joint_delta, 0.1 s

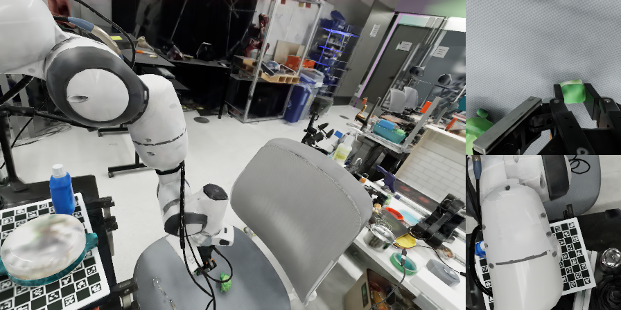R joints 5 72 -4 -92 11 164 -22, 589 -5 -80, -2 -2 -100, -24 97 -1, 28. Camera 312 -400 657, 54 69 -49, 84 -50 22

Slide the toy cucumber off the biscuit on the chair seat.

R494467512450501528490472
